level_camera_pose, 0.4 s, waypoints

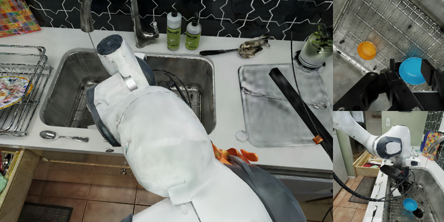R -82 705 430, 16 98 13, -82 21 -53, 42. Camera 1012, 0 88 48, 100 0 0
R479676357516598513418521447042

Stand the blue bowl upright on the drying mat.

R454691377527595512404527507042
